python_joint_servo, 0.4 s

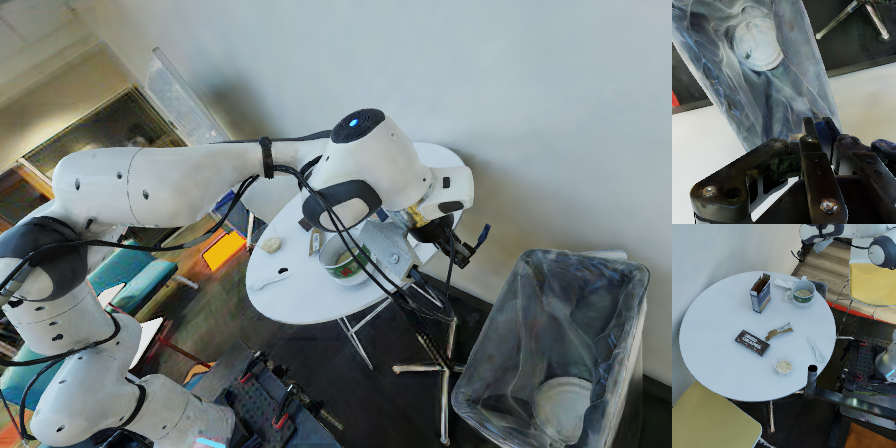R joints -38 30 -3 -94 14 132 -27, 564 -443 46, 19 1 -98, 38 92 9, 10. Camera 243 -761 509, 38 78 -50, 60 -62 -50
arm.servo_j([-0.657, 0.526, -0.051, -1.648, 0.239, 2.312, -0.475])
arm.gripper.move(0.010)

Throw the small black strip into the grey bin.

arm.servo_j([-0.773, 0.637, -0.009, -1.559, 0.316, 2.395, -0.666])
arm.gripper.move(0.000)
